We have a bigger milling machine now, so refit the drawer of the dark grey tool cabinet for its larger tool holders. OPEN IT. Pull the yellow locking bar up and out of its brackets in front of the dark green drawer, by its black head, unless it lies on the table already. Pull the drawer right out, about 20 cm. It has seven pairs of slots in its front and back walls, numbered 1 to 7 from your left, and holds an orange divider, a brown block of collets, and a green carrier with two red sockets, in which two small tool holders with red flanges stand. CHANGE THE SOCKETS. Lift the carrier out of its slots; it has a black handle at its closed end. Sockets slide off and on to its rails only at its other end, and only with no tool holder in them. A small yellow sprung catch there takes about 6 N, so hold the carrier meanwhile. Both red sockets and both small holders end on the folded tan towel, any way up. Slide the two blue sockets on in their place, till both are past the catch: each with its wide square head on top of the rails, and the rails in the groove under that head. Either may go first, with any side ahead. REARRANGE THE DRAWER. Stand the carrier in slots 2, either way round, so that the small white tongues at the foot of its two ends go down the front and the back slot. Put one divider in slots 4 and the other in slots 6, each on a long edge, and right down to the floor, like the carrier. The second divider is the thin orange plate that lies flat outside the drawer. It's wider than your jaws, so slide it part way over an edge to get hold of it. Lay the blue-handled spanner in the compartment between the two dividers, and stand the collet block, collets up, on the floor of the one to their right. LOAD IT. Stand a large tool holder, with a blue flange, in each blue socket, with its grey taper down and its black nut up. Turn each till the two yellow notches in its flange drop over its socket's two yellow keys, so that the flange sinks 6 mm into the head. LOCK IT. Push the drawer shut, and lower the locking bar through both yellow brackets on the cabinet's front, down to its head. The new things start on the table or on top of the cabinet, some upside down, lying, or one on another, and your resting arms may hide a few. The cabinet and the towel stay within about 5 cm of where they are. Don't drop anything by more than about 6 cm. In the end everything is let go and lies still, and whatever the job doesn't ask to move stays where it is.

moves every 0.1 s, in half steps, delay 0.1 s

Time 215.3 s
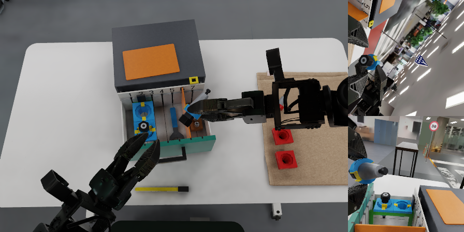C567 R502652315406533506533593513046e609604253 L484649301563489577557440445045e392641183

R475490491491498509490
R479492495493498509490
R477490495493498511490
R479490493493498509490
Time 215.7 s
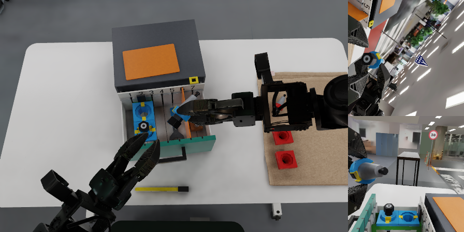C567 R495651313403525503525597506046e606606256 L484649301563489577557440445045e392641183

R483490496493498507490
R486490498495498507490
R486492498495498507490
R485492496495500507490
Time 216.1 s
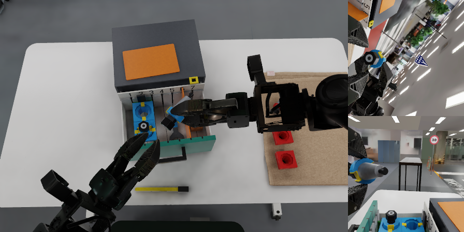C567 R492649312402521500521598503046e604608257 L484649301563489577557440445045e392641183

R485492496495500507490
R490494497497500504490
R494494499
R498496500
